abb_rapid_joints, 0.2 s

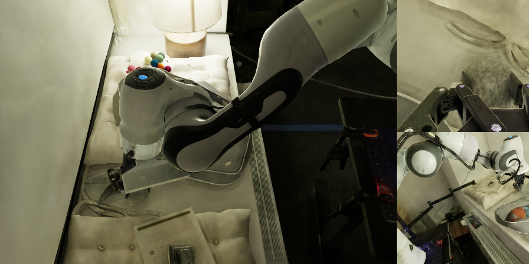R joints 3 56 12 -71 -5 138 69, 783 181 56, 18 16 -97, 83 50 24, 50. Camera 582 513 744, 8 -62 -78, -99 -13 0
MoveAbsJ [2.8,55.5,12.3,-70.8,-4.8,137.8,69.4], vmax, fine, tool0;
g_MoveTo 50.3;

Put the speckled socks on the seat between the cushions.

MoveAbsJ [4.8,58.6,10.5,-67.6,-6.5,138.9,70.7], vmax, fine, tool0;
g_MoveTo 11.8;
